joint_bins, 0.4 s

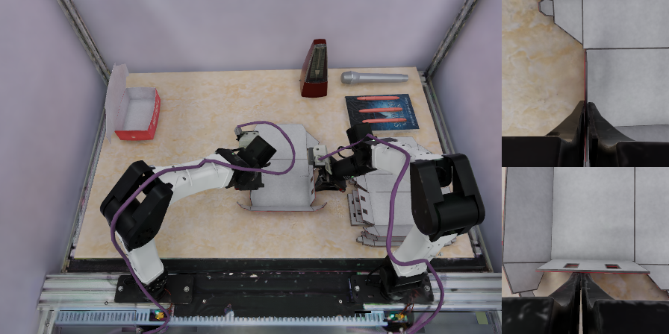R joints 11 97 52 -32 -51 -72, 276 -136 51, -3 79 -61, 100 0 -5, 0. L joints -46 101 64 -28 -19 -41, 291 54 54, 50 -6 -87, -2 -100 6, 2. Camera -165 19 969, 49 3 -87, 0 -100 -4

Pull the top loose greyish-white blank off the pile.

127 128 128 128 127 128 0 128 129 129 128 129 128 0
